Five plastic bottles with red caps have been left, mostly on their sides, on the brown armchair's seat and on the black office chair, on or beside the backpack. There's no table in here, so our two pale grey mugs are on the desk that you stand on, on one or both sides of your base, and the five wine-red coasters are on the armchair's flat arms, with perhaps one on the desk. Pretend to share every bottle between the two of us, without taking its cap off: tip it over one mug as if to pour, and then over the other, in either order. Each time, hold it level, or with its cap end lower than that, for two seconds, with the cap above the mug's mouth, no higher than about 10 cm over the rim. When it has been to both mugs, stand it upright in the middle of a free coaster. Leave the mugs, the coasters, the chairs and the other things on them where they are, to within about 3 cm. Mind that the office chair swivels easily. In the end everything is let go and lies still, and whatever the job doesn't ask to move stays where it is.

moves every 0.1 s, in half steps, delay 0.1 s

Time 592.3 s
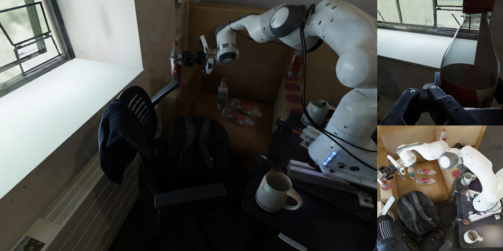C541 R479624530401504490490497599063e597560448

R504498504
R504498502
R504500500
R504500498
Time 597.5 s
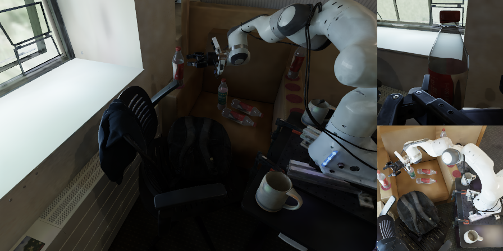C541 R497625536400504492492498600088e607557451

R557372474504494500500
R535392468
R515428465
R505454468
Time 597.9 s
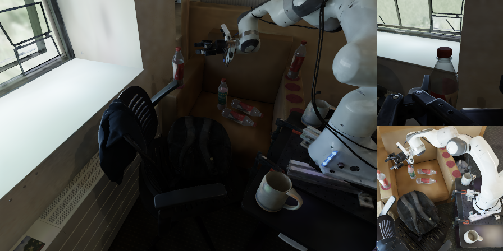C541 R507610537401505491491496600088e614542451

R503472474
R503478482
R503476488
R504474490
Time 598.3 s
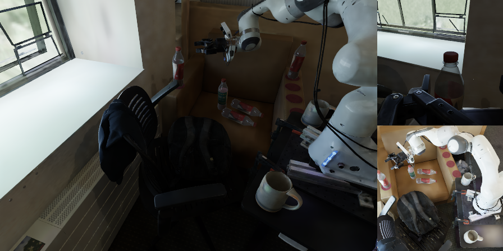C541 R506609535401506490490497599088e615539450

R504472492
R502476494
R500484496
R498492498
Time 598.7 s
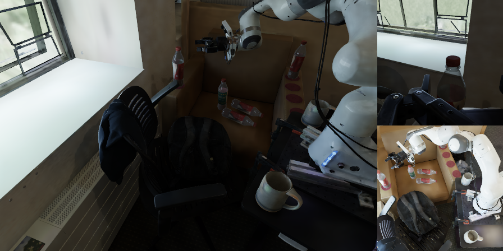C541 R507606534401505489489497599088e615537450

hold
hold
R498502504
R500502506
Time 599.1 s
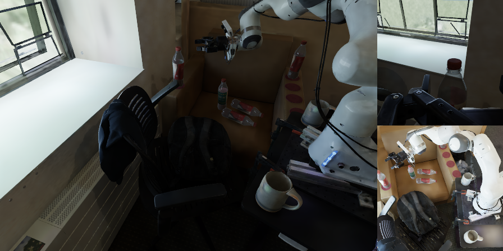C541 R507605533401504489489496599088e616536450

R500502506
R500502504
R498502504
R498502504
R498502504
R498502504
R533542523500510496500e508512504
R627642561497532478500e530524507
R758768593494560454500e559540511
R733736574494550460500e552534510
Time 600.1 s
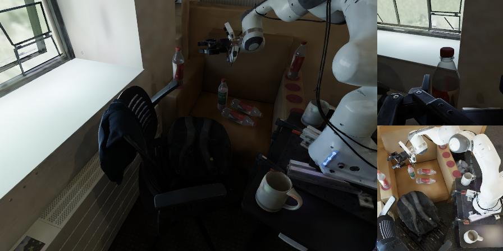C541 R515615538401510498497497600088e618537450

R662654535495532476500e540524506
R711682521492538462500e544522504
R773722508490548444500e542518500
R732684500492540450500e532510501
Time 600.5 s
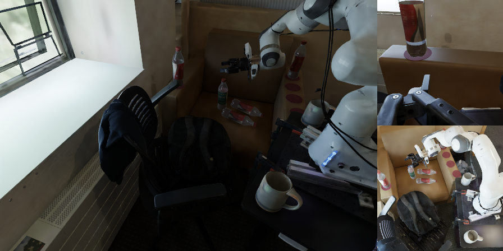C541 R550647547406528520521499598088e626543452

R701644481492530462500e532510499
R607576483495516478500e516502499
R548538492497508484500
R510514498499502488500
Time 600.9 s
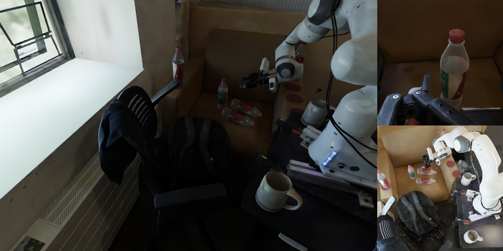C541 R580668545416543533536498593088e632546452

R498506498500502490500
R498504498500500492500
R500502498500500492500
R500500498500500494500
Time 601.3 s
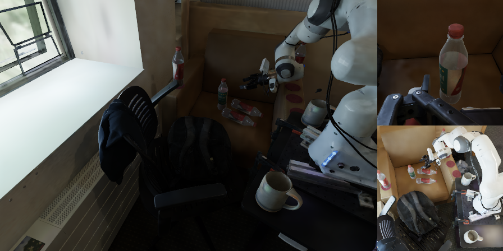C541 R580670545417545533536498593088e632546452

hold
R504496498
R504496496
R504498496
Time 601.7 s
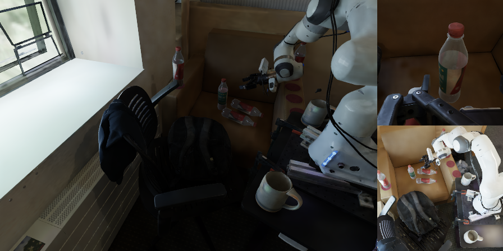C541 R580670546418547534536497593088e631545452

R502500496
hold
hold
hold
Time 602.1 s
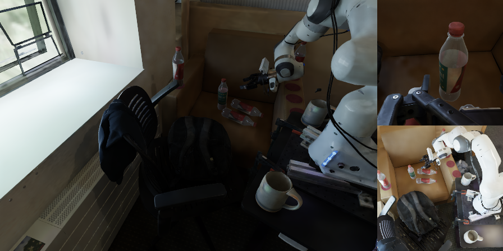C541 R581669545418547533536497593088e631545452

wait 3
R492512504
R484524509
R467546517
R451568526
R449578532
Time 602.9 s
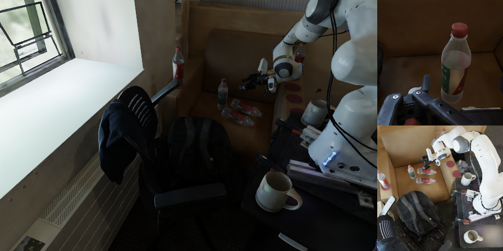C541 R578671545418547533536497593088e629546452

R440584539
R436582547
R442572549
R442566551500506502500
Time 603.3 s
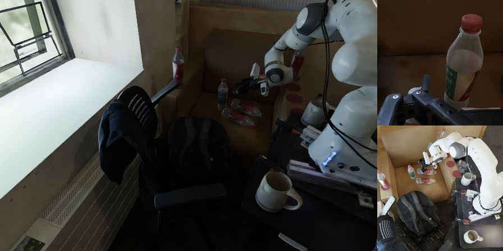C541 R569679547418548531534496594088e624556453

R442560551500506502500
R448554548500506502500
R452550546498506504500
R464546542498506504500
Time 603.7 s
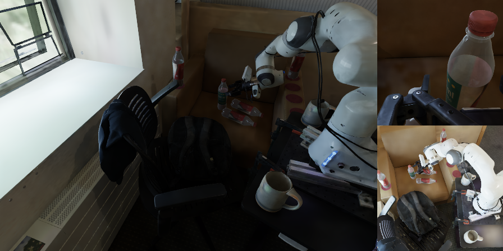C541 R560685551418548532534496594088e618566452

R474542537498506502500
R483538531
R489534524
R495530520
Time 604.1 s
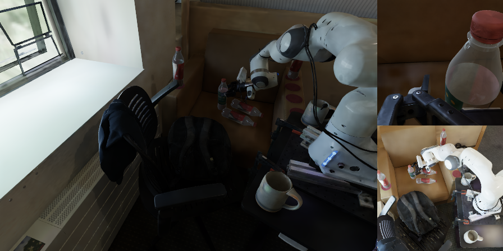C541 R554688554418547533535496594088e614575450

R501528516
R507526512
R508524510
R510522508
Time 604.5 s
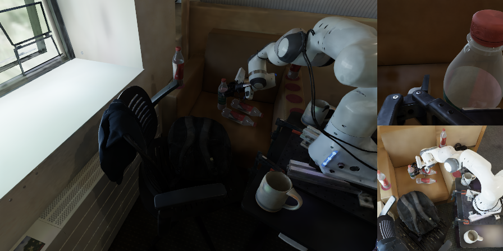C541 R552689556418546533536496593088e613578449

R510520506
R510520506496502498460
R510516506498502498460
R506508510500502500460
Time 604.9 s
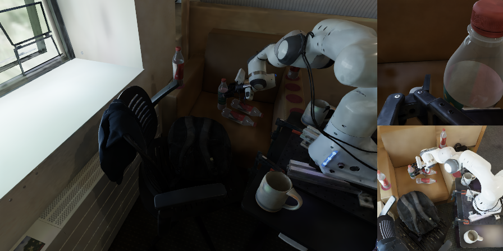C541 R553692555418547533536497593081e613580448

R502498510502502502460
R500494508502502502460
R500492506502500502460
R500494504502500500460
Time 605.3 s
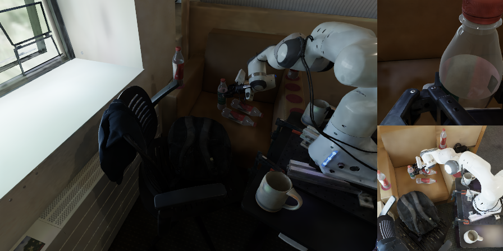C541 R553693556418547533536497593063e613583447

R500494502502500500460
R500494500
R498494500
R500496500
